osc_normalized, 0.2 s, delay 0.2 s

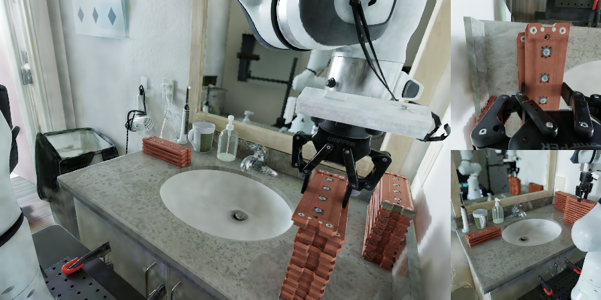R 349 -356 195, 0 -1 -100, -3 100 -1, 61. Camera -44 -374 401, 81 45 -38, 52 -85 11

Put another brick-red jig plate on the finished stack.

[0.003, -0.001, 0.000, 0.000, 0.000, 0.000, 0.53]
